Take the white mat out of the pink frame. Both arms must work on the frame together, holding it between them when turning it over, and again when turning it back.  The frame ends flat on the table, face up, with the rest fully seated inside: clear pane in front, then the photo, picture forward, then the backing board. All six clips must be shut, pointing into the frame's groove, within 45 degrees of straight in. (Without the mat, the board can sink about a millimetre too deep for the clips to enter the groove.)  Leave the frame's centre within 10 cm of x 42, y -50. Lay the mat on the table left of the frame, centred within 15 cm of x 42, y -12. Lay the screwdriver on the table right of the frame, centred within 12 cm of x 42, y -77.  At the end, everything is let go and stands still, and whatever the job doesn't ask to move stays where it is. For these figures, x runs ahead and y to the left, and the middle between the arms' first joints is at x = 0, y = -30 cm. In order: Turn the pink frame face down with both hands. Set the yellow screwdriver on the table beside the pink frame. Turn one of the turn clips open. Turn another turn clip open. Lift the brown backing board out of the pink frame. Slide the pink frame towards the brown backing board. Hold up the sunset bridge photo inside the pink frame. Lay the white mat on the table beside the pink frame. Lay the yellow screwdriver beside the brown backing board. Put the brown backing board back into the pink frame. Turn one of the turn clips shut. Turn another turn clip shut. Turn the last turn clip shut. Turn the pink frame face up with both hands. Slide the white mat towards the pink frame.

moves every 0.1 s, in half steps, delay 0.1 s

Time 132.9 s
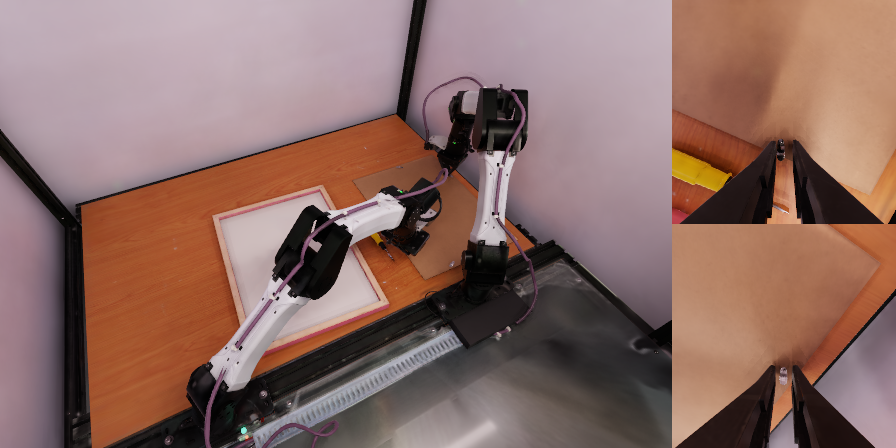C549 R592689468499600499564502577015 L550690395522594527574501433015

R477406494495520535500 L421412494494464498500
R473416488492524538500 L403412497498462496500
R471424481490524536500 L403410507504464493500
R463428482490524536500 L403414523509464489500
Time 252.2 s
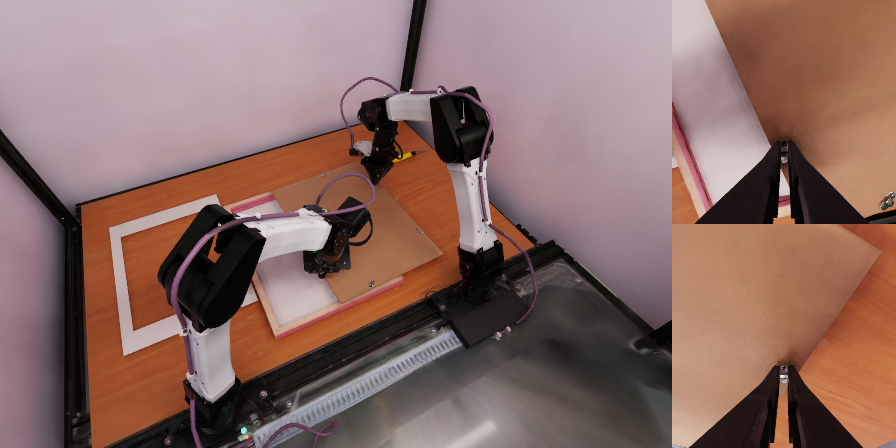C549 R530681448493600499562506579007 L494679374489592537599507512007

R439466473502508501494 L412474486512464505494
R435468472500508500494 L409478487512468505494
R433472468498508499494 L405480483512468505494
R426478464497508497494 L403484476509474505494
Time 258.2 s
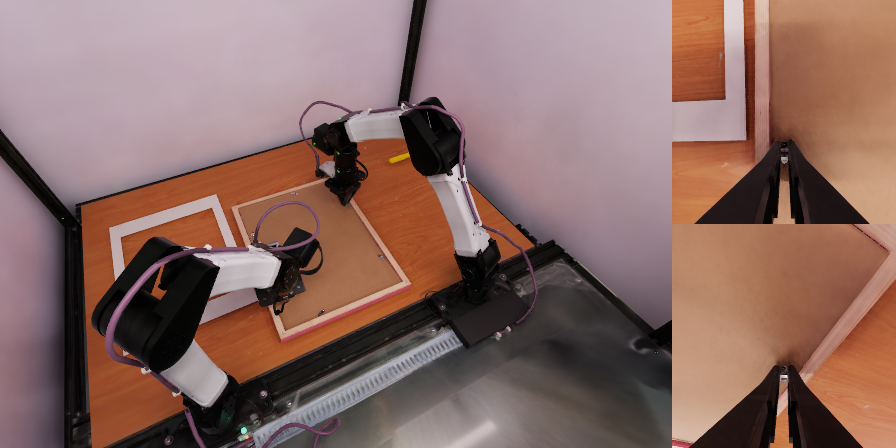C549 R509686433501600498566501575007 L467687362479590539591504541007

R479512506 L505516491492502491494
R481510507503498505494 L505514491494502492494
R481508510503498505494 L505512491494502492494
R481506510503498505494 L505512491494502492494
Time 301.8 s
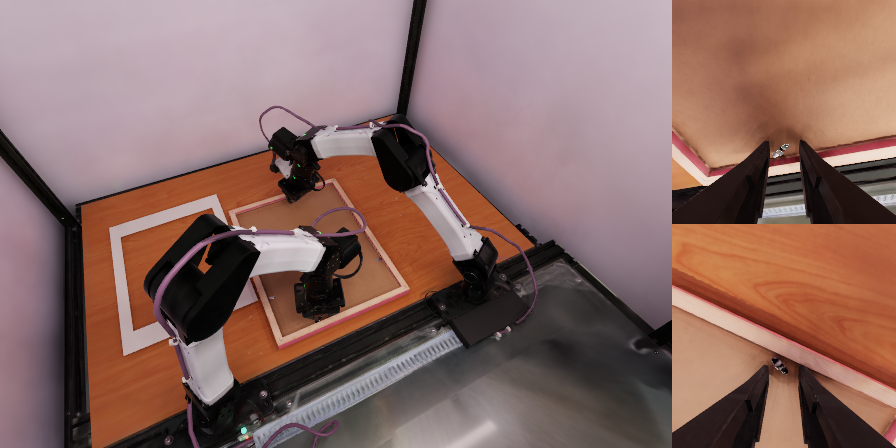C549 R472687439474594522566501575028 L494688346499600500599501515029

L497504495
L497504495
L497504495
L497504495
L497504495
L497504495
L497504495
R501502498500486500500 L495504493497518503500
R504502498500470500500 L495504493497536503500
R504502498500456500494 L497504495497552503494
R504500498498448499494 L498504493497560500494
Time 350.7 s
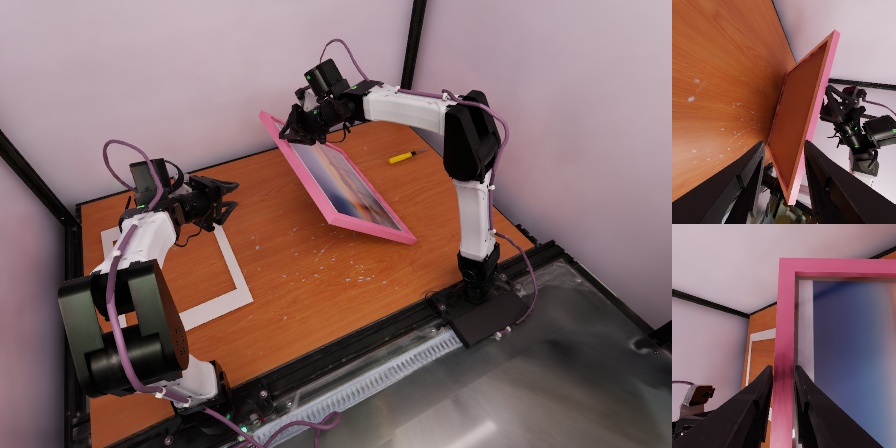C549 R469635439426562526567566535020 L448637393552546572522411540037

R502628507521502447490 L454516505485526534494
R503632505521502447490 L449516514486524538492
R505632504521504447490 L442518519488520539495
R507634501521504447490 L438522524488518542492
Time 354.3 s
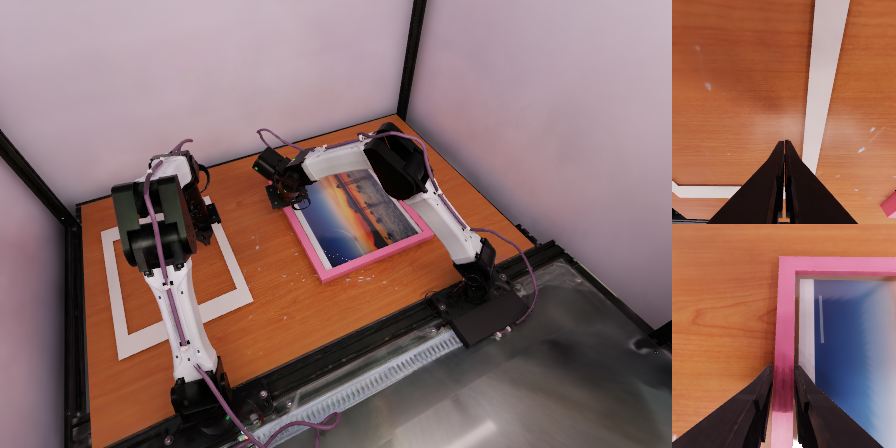C549 R464686437475583550590501544020 L420683394501600497590501544000

hold
hold
hold
hold
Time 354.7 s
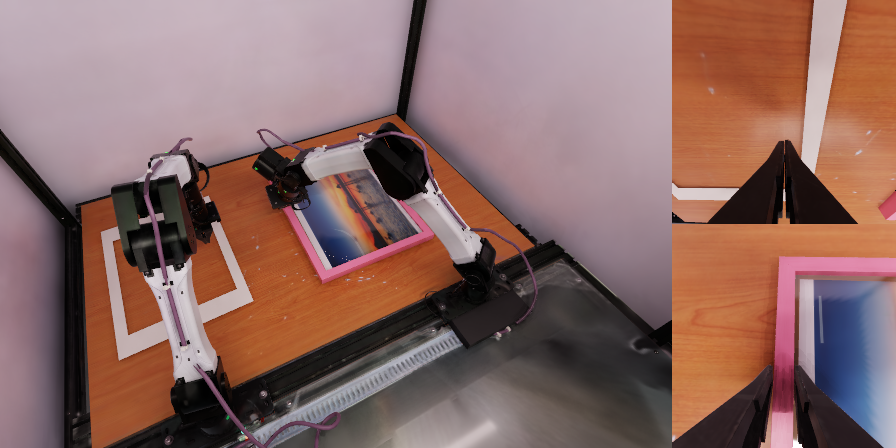C549 R464686437475583550590501544020 L419682395500600498590501545000

R501500498498498499517
R501500498498498499517
R501500498498498499516
R491498495495498506500
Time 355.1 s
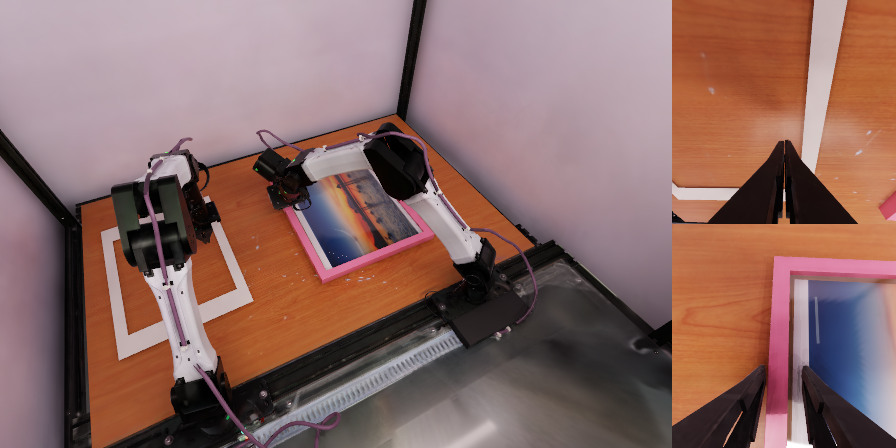C549 R466686438478582553590497543035 L419682395500600498590501545000

R487498494494498508500
R487498494494498508500
R488498493494498508500
R488468493494498508500 L500514500
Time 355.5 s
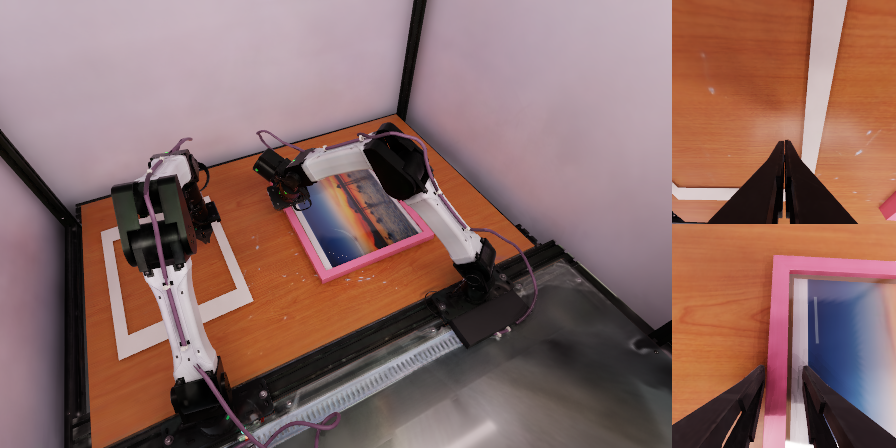C549 R466686437478582552590497544036 L419682395500600498590501545000

R491436495495498506500 L500528500
R493434496498500506500 L500528500
R502412494501500508500 L501536496
R516404487501500508500 L502540491
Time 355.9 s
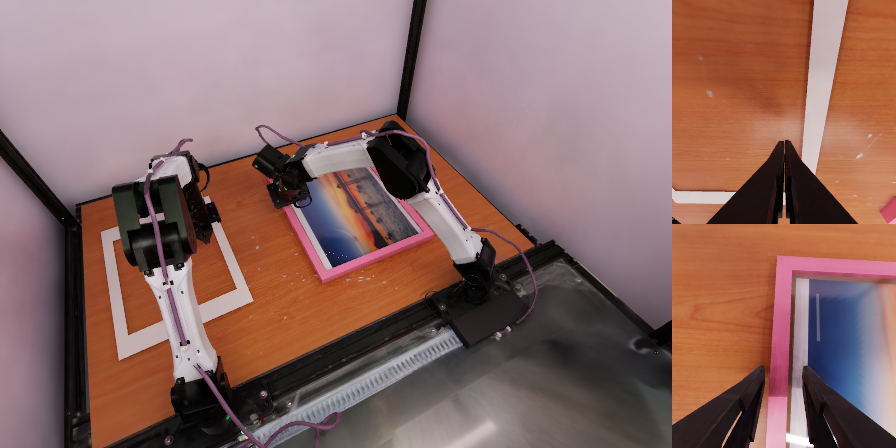C549 R466682436477584550589498545036 L419684396500600499590500545000

R524416487 L502538491
R541426477 L502532491
R551444470 L502526494
R560460466 L502522491
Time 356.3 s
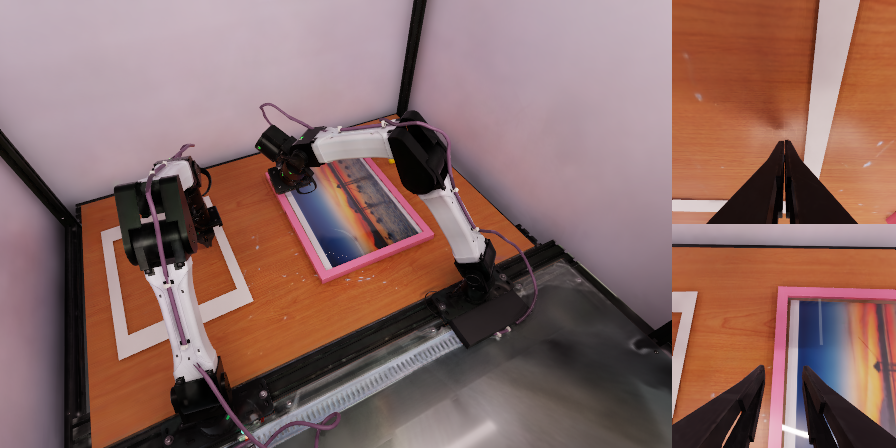C549 R469667434473582551589501545036 L419687395500600499590501545000

R543470476 L502520491
R534472481 L503520490
R527476483 L503520490
R531484482 L503520490
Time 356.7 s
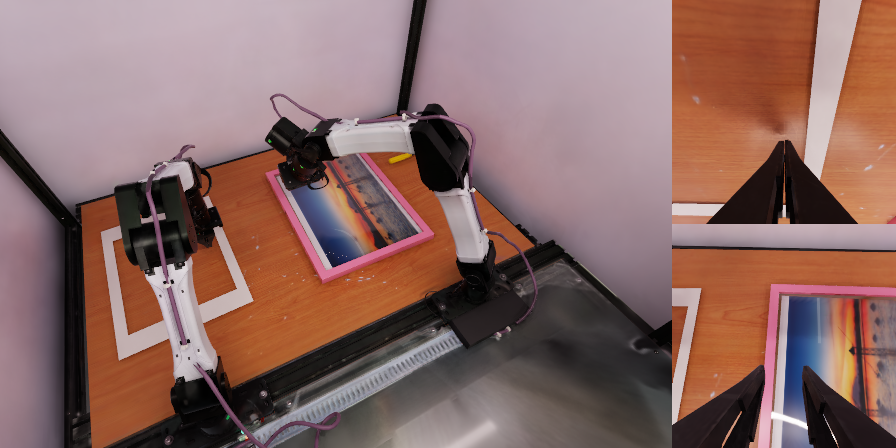C549 R476661431474582551589501545036 L419688396500600499590500545000

R527482483 L502520488
R522484487 L503520487
R516488490 L503518487
R515492492 L503518487
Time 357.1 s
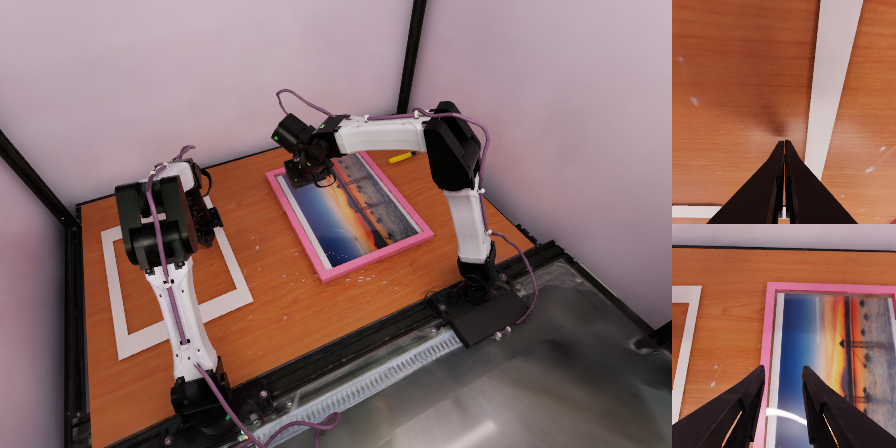C549 R480657429474582551589501545036 L419688396500600499590500545000

R515494492 L503516490
R515494489 L503518490
R513494490 L503516490
R509496492 L501510493
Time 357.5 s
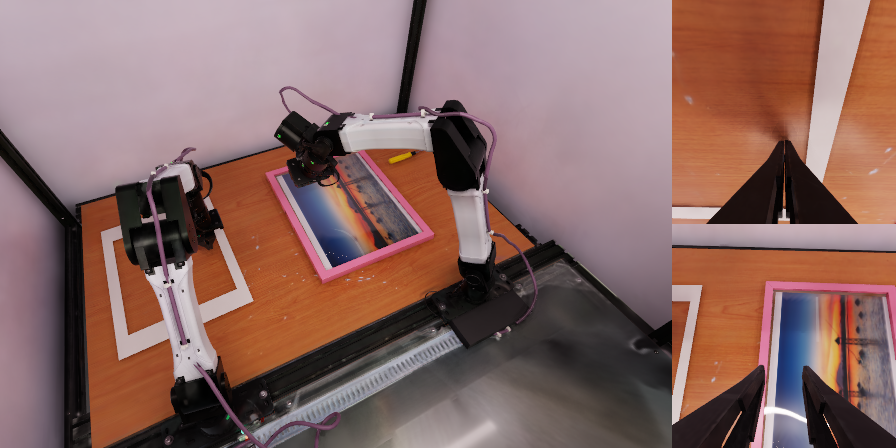C549 R482656428474582550589500545036 L419690395500600498590501545000

R504500495 L500504497
R503504497
R501506496
R501506496
R500506497
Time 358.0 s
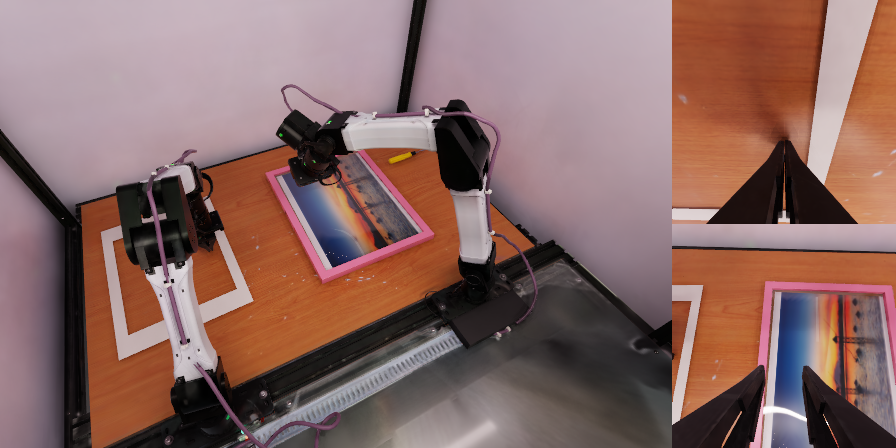C549 R483655427474582550589500545036 L419691395500600498590501544000

R500506497
R500504497
R500504497
hold
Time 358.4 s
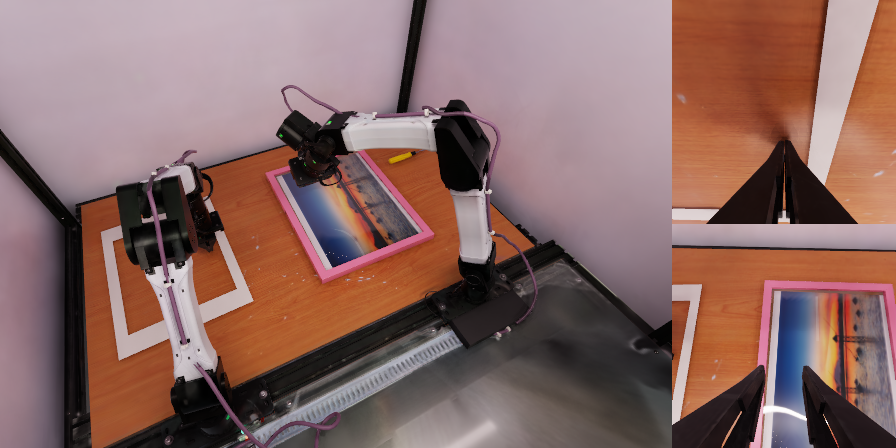C549 R483655427474583550590501545036 L419691395500600498590501544000

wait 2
L500502500
L500504500
L503506500
L504506501
L507506504
L513506506
L519506508
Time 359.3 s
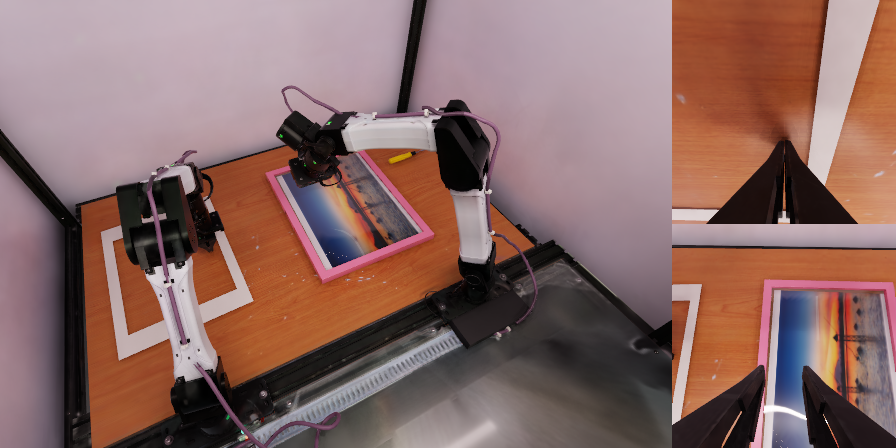C549 R483655427474583550590501544036 L419691394500600498590501544000

L524506512
L531506516
L539506519
L546506523
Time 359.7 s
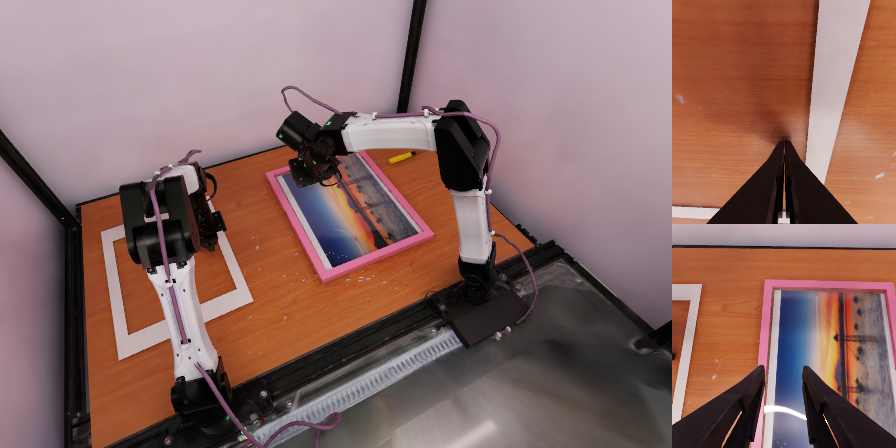C549 R483655427474583550590501544036 L421691395498600497590503543000

L551506527502496494500
L555506528501496493500
L558506528501494493500
L559506529501494493500
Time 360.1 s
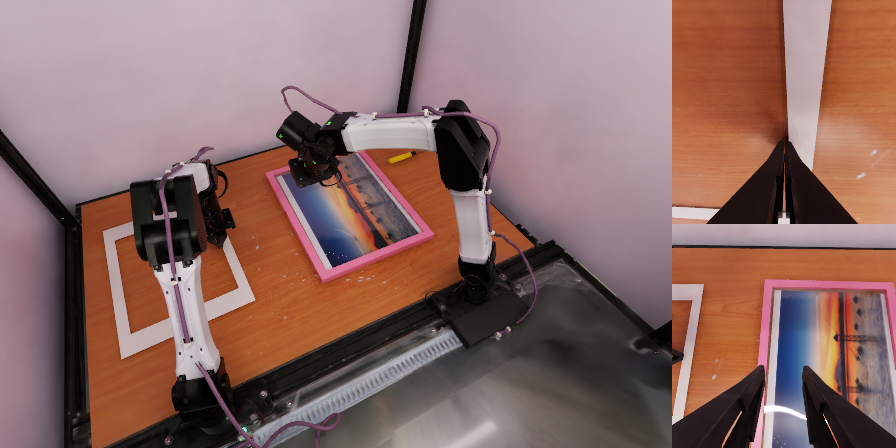C549 R483655427474583550590501544036 L426691398497600498591504542000

L559506526499494492500
L546506520499494492500
L541506516499494492500
L538506514498494493500
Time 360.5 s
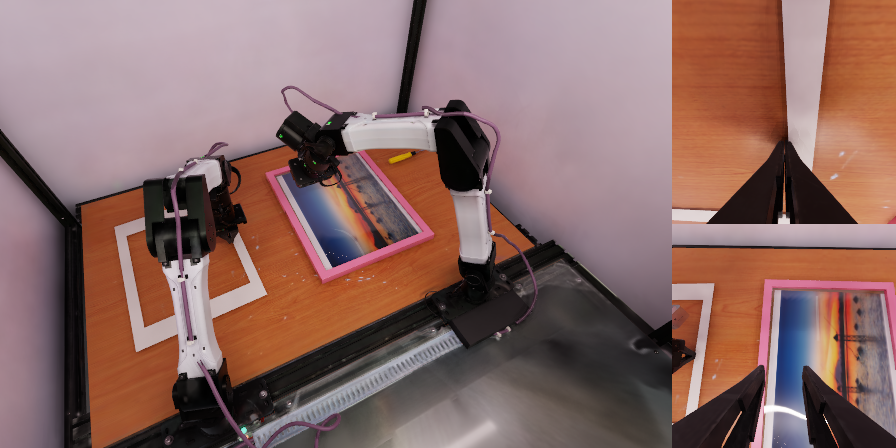C549 R483655427474583550590501544036 L432691402497600499591504542000

L540506515498494493500
L538506514498496493500
L538506511498496493500
L534508510498496493500
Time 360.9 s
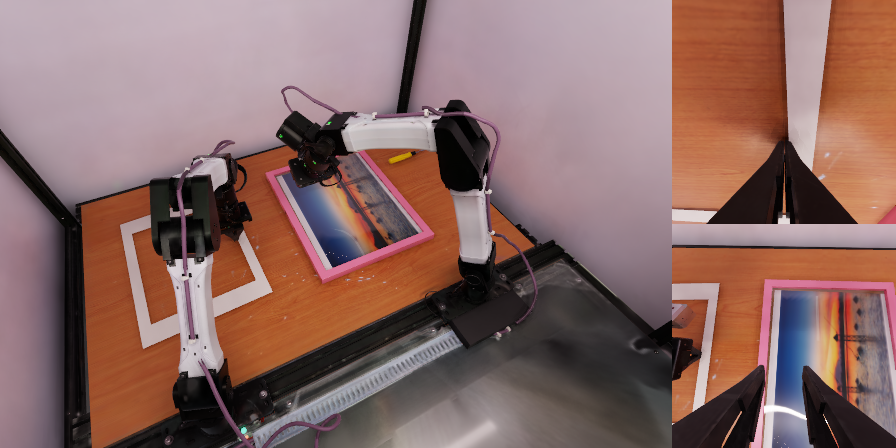C549 R483655427474583550590501544036 L435691404497600499591504542000

L534508510498494493500
L536506510498496493500
L530508507498496493500
L527508505498496493500
